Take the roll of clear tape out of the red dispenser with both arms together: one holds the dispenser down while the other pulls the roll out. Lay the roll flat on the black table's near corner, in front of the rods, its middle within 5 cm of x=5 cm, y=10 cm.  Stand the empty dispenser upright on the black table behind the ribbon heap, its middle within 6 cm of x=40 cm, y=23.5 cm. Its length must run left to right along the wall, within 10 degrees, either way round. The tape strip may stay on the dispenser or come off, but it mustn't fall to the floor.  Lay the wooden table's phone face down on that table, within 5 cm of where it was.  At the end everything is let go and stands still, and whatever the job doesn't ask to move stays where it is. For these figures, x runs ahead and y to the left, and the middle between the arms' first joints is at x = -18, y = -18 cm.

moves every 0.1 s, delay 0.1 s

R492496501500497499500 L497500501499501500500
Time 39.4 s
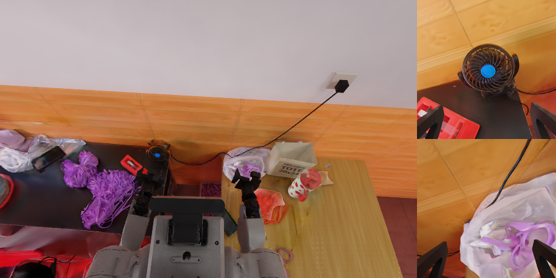C560 R550770362504536593594530484089e542778206 L428769364504534594594529485089e408777210

R481491502500494498500 L494503501498501500500
R474486503500491497500 L490504502496502500493
R472483504501490497500 L488504504495502500493
R473481505501490497500 L487503505496503500491
R473482504501490496500e525503516 L487502505496503500495
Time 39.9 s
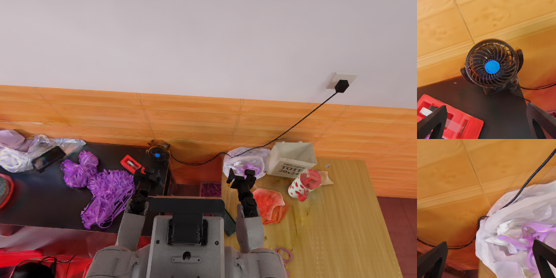C560 R539766363493537592596527497089e547779209 L424769365507539592594527481080e404776212

R472482504501490496494e528503518 L486505504495503500493
R473483504501490496494 L486505504495502500495
R474483505501491496495 L486504504495502500492
R471483504501490497500 L487504504495503500495
R471485504501490497500e526502526 L486504504495503500493
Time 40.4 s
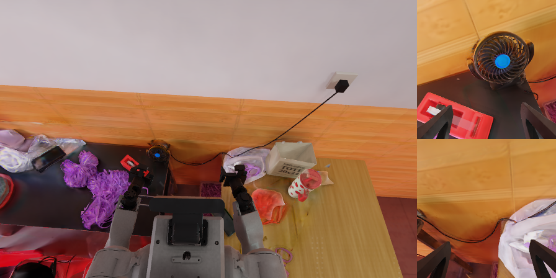C560 R527759364481538591597522511082e556781216 L418770367511545588594525476069e397776216

R471487503501490496500e531501528 L485504504495503500495
R472491503501490495500 L486505504495503500492
R472493504501491496500 L486505505495502500495
R469498503500491497500e520500526 L486505505495502500492
R469502502500490497500e525498528 L486504505495503500495
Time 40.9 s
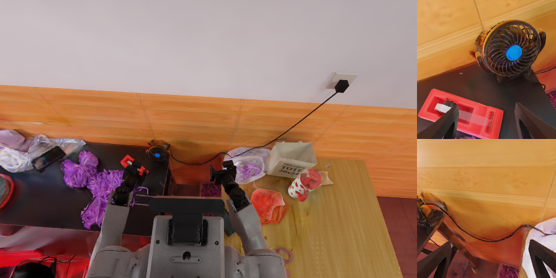C560 R512755365467539586594518528081e565782227 L411771369515552584593522470057e389774220

R472504503501490495500 L485504505495503500492
R474504504502492496500 L485504506495502500495
R471504503501492497500 L486505506495502500492
R469504502500491497500e519496531 L486505506495503500495e475489511
R471503503501491496500e522494535 L485505506495503500494e473487511
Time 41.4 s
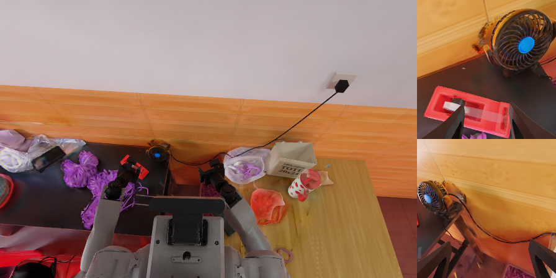C560 R496758366455541580589514543081e572781238 L405773371519559579591518464044e381772226

R474503505502491496500 L484504506495502501500
R476503506502493496500 L485504507495502501500
R470504503501493497500e506497531 L487505507495503500500
R468504501500492498500e507496533 L485506507495503499500
R472502504501493497500 L484505507495502500500e474484512
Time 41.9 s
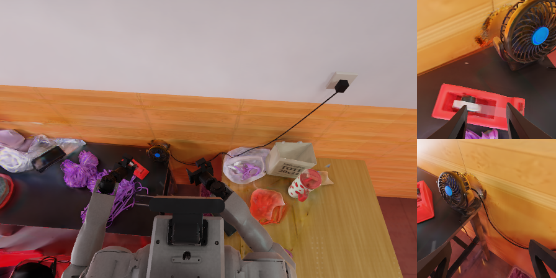C560 R480761366445543572582511556081e577780251 L399775374523565573589515458040e371767231

R477502508502495496500 L484505507495502500495e473482513
R471504504501494497500e499496531 L484505507494503501495
R467504501500493499494e499495532 L485506508494503501500
R470501504501494498494 L487506508495502500500
R475501508502496497493 L487506508495502500500
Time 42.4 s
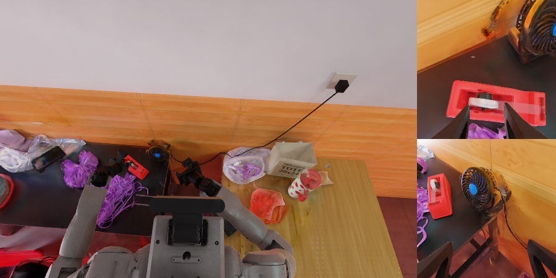C560 R466764366439545565575508565077e577779265 L392776378526570566588511453035e361760237

R470503504501495498500e491497528 L487506508495502500500e476479514
R465503500500494499494e491495529 L487505508495503500500e473475515
R469501504501495499500 L483504509495503501500
R472500507502497499494 L483505510495502501494
R469501504502497499500 L485504510495502500494
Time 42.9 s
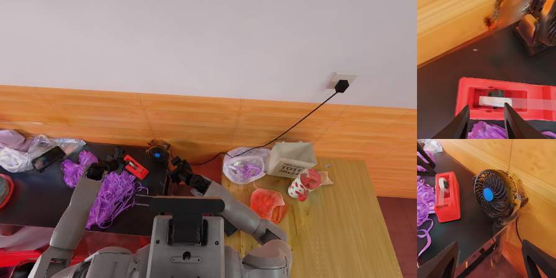C560 R453767369436547561571505571066e572777277 L387779381529576558585506448034e351751244

R466504500501496499494e487495527 L488505508495503500500e480477516
R467503501500496499500e488492529 L486505508495502500500e478473516
R470500505501496499494 L482502509496502501500
R473499510502498499500 L484501509497502501500
R468501504501497499494 L489500507
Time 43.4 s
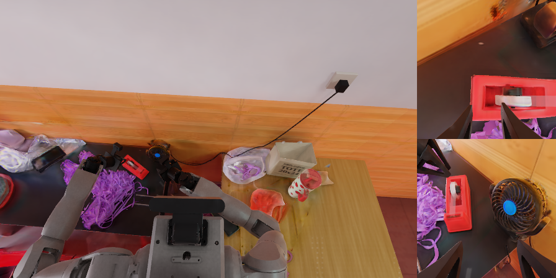C560 R438769370433548557566504575056e565776288 L382782385533580550583501445029e344743251

R465503498501496499500e482493524 L493501505498501500500e489483509
R466503500501496499494e484491526 L496502502e488482507
R469502504501496499500 L495501500
R472499509502498499494 L492497503
R468500503501497499500 L496500501
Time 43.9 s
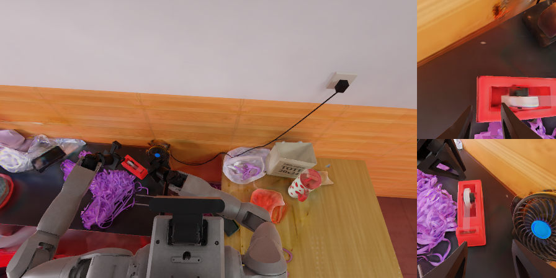C560 R423772372431549553562502578045e556773297 L380782386534581548582499443029e340737254

R477501498500497499500e489491518 L498501500e492486503
R480501499501498499500e492490519 L498502500e490483503
R483500503502498499500 L496500500
R485501507 L496498502
R488500501501499500500
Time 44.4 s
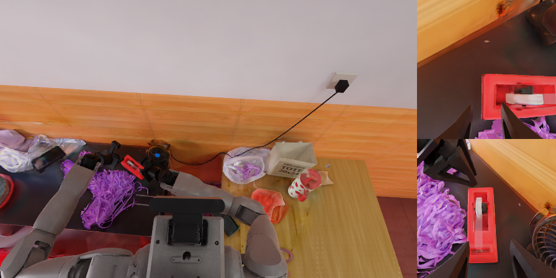C560 R413774373430550551559502580042e550770304 L379782387533581548583500444029e338733255

R487499498501498500492e495492513 L502503499e491483503
R488501499500498499492e497490515 L502503499e489480504
R491499503 L497499499
R492497504 L495493504
R491500500501499500500
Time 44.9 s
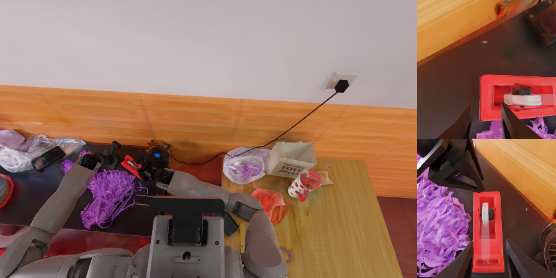C560 R408775372429551548557502582034e547768308 L379782386534581548582499443029e336729255

R490501500e496493511 L503505497e492482504
R491501501501499499500e497491512 L502503498e491480504
R494498501 L497498500
R497497501 L498494504
hold
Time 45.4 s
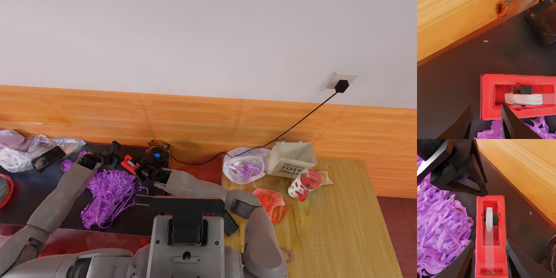C560 R405775372428551548556502583034e546766311 L379782386534581548582499443029e334725256

L502504498
L501504498
hold
hold
hold
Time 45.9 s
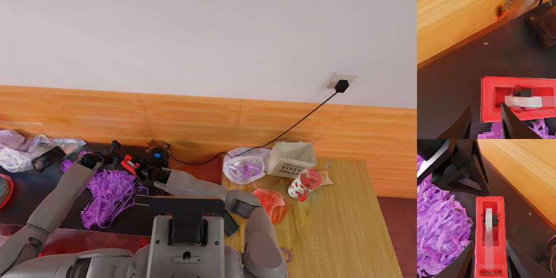C560 R405775372428550548556502583034e545766311 L380783386534581548582499443029e334725257

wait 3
R495505503 L501504501
R490510507 L502509503
R484514510 L503515505
R481515510 L504515507e503506508
R480514510 L504513506e502502507
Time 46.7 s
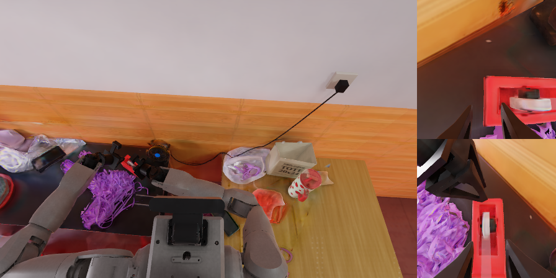C560 R401779376429550549557501582034e542765312 L380787387533581548582500443029e335726258

R480514510 L502509504
R481513510 L500505505
R483513510 L500508503
R488508507 L502508502
R491506504 L502508501e500498504
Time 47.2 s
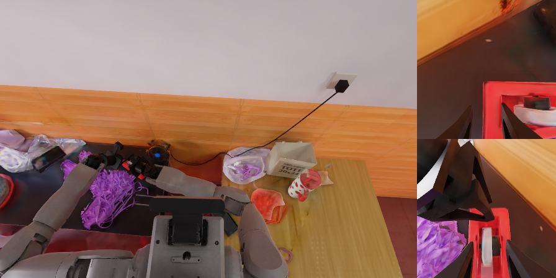C560 R393786382429551549557501582034e533764314 L381791389534581548582499443029e335727260

R496503501500499500466 L501506500499499501470e498496503
R498502499500499500466 L499504498499499501470
R500501499500500500482 L496501500500500501481
R501501500500500500490 L497502500500500501482
R501501500500500500490 L497502500500500501482
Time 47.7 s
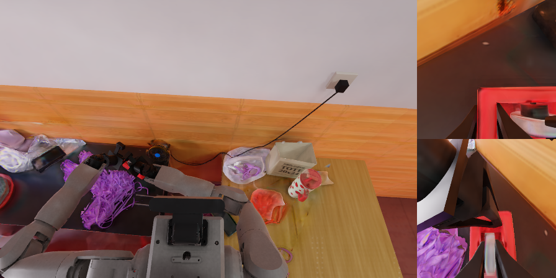C560 R391786382428550548556501583011e531763315 L382792390534580548582499443019e336727261

R501501500500500500490 L497502499
R499496500 L497503499
R499491501 L497505500
R500484501 L497504500
R500479499 L498504500
R499480500 L497504500
R502482498 L496504500e497494503
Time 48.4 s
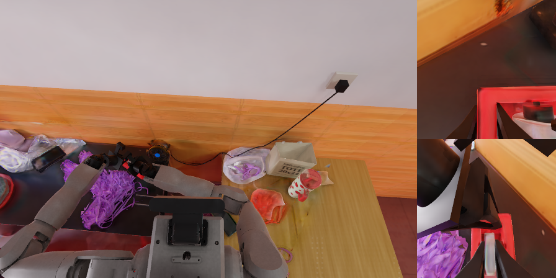C560 R390781381428550548556500583011e531763315 L383792389536580548582498442019e335727261

R507492497 L495504500e497493503
R507493495 L495503500
R508497497e510498504 L494503500
R508498498e510497505 L495504500
R508497499 L496504500
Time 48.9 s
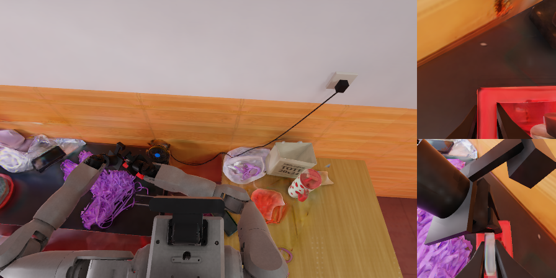C560 R392777380428550548556501583011e533762316 L383792389536580548582498442019e335725261

R507495499 L496504500
R506496498 L496504500e498495503
R504498499 L496504501e498495503
R503500500 L496503501
R502501501 L495503500
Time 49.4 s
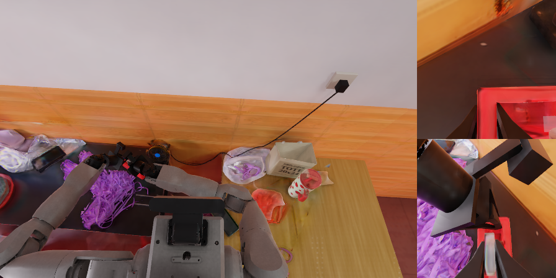C560 R394775378428550548556501583011e536762317 L383792389536580548582499442019e334724262

R502501501 L495504500
R502500501 L496504500
R502501501 L496504500
R502500501 L496504500
L496504500
L496504500
L496504500
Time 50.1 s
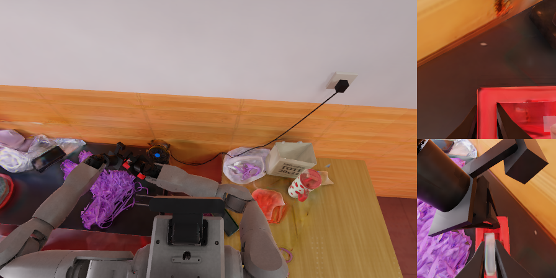C560 R394775379428550548556501583011e537762317 L383792389535580548582499442019e334724262

L496504500
R506500493504497499490 L496504500
R511500486508494497490 L496504500
R516503480512491496490 L496504500
R517503479514489495490 L496504500
R514502478515488495490 L496497501499498501490
R510501479516488496490 L495491502499497501490
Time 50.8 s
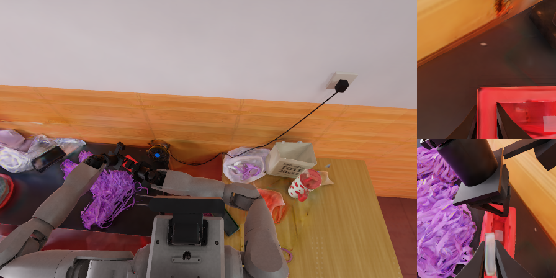C560 R399777369424547546543483589011e546759320 L383792389535580548582498442019e334723262

R507500478516489496490 L494484504499495501490
R506502475515488495490 L494478506500494500490e494486502
R506502475515488496490 L496478511502492499490e496489504
R507501477516488496490e514491506 L496477515502492499490
R508502477516488496490e513494502 L499479517503492498490
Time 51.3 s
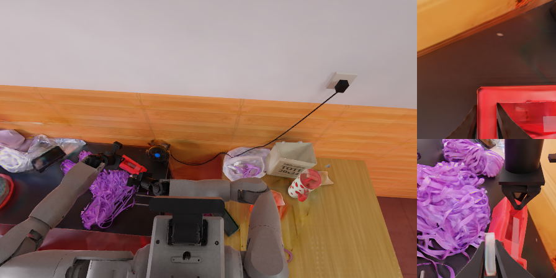C560 R402778355419541541521456587011e555752325 L377791389525584548588500453019e333721262

R508506474514488495490 L502482515503492496490
R507509472514488495490 L501487511503491496490
R507506475515488496490e510498500 L500491506501492496490e498495502
R507503477515489496490e511503495 L499493503501492497490e496490501
R509507475514490496490 L496486506503492498490
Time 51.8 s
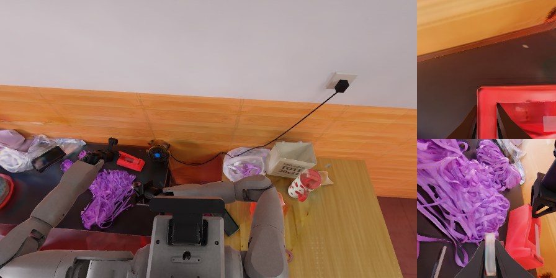C560 R405780343414538534499432573011e561749327 L372790392517584552595500469019e333722262

R509513470513489495490 L493482511505491499490
R508513471513488495490e509503494 L496486511504491498490
R507506478514489496490e510507491 L502493508502492496490e501501504
R508507479513491498490 L505496508502492496490e501501506
R510516469511489495490 L505494511503493497490
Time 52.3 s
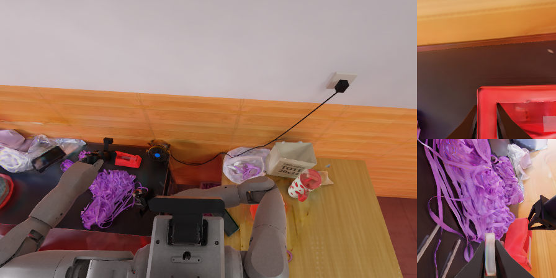C560 R408784330411537528481416552011e565749325 L366790393506584554599502486019e333722262

R509513471512488495490e508503494 L502491515504492498490
R508507478514489496490e509507491 L503495513504495497490
R508507480513491498490 L507500510503499497490e501501506
R510517470511489495490 L508500507503500497490e499495506
R509513471513489495490e506506492 L508495507503500498490
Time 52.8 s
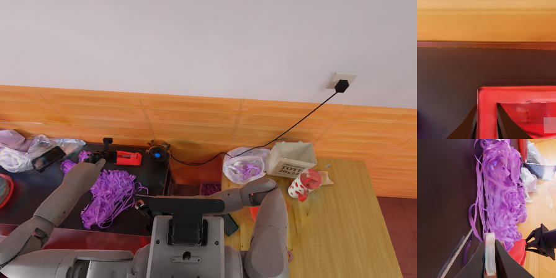C560 R413792315410540518465410528011e568750323 L365792396502583556600501495019e335724264

R503503486508494498490e507513485 L507495504
R502504490505496500490 L507498503
R505515483505495498490 L507499503
R505515482506494497490e506514483 L507499503e498495504
R502506492503497499490e507518478 L508498503e498494504
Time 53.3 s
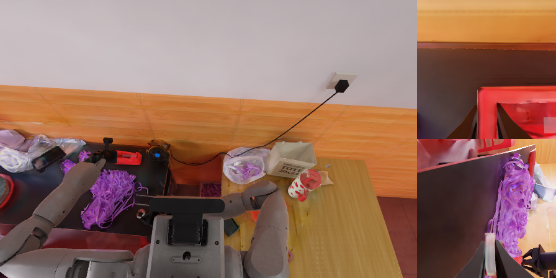C560 R415797306411543513457410507011e570753320 L365792396502582557600502495019e334723265

R500500500 L500500500500500500490
R500500500500500500490 L500500500
R498497503 L502495499
R498497503 L503496499
R499498501 L503497499
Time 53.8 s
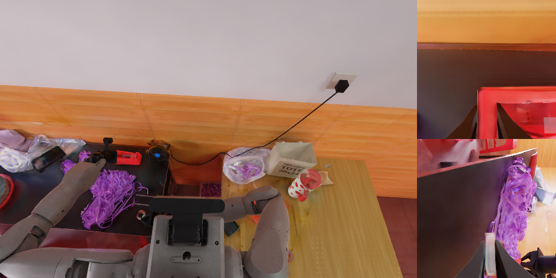C560 R415797306411543513458410507011e571756315 L365792396502582557600502495019e333721265

L502497500e501504498
L502498500e502504498
L504499500
L503498501
L502497502
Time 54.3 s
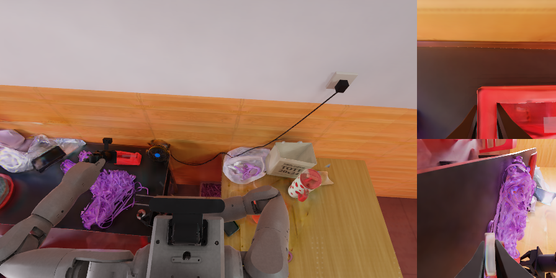C560 R415796306410542514458409507011e571756316 L364792395501583556600501495019e333721265

L502498502
L502499500
R501506498 L501500500
R501510495 L501501500
R501510495e505517477 L501502500
R501510494e507522471
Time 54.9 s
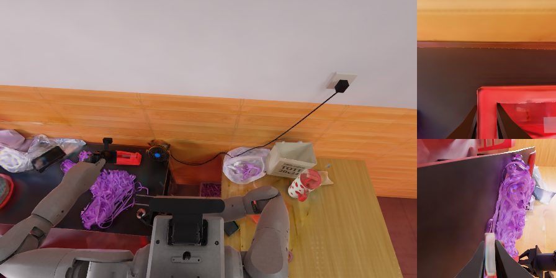C560 R415797307410541515459409505011e572757315 L364792396501583556600502495019e333721265

R502511490 Le498493502
R504513491498499499490 Le497492502
R503512494e505515475 L500498501
R502508498e505519469 L500499501
R503509495e505519467
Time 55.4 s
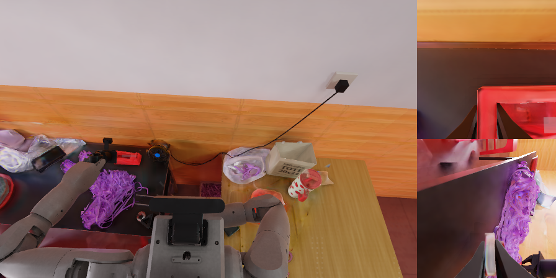C560 R415799306410541514460409504011e573763306 L364792396501583556600502495019e333720265

R504514486497499498490
R503508491
R501502499
R500500503
hold
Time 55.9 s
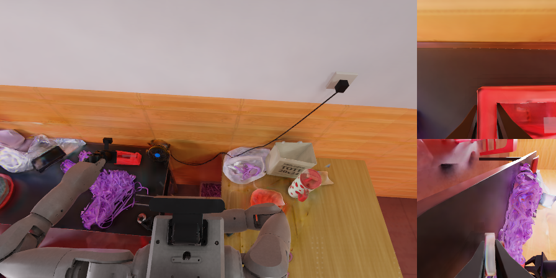C560 R415802303410541513459409506011e574768298 L364792396501583556600502495019e333720265

hold
hold
R500500500500500500514 L500500500500500500518
R500500500500500500511 L500500500500500500518
R500500500500500500509 L500500500500500500515
R500500500
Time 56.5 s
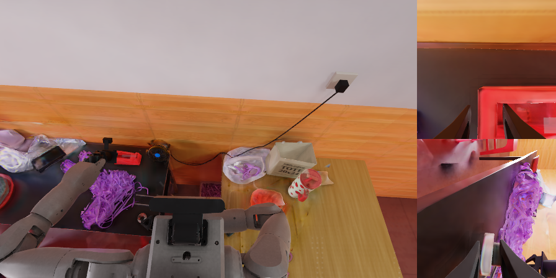C560 R415802303410542513459409506021e574768298 L364792396501582557600502495034e332719265

R500500499
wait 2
R508499499 L501486496
R517498498 L501471493
R516499498e517505478 L498473494
R521490509501499497500e520501482 L504474491506505503513
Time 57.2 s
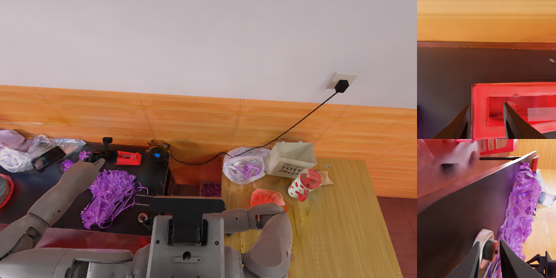C560 R419801303410542513459409505021e577767298 L366786394502583556600501495035e331715264

R527481513500499495500 L517474485510509504513
R528475512501496495500 L524482479509511504521
R526476522503497495500 L516488481507509505515
R522474528504498495500e518485509 L510489487507507505508
R514483516503499497500e511493501 L507494491505505503500
